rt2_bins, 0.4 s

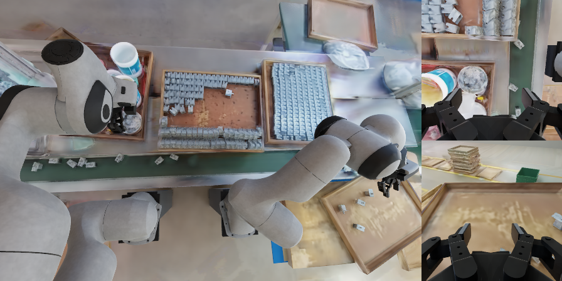R 33 -969 109, -77 -40 -50, -45 89 -3, 58. L 331 229 315, 0 0 -100, -100 -1 0, 85. Camera 82 0 960, 24 -11 -96, -3 -99 10

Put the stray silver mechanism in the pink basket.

0 128 128 129 129 128 127 81 128 128 128 128 128 128 0
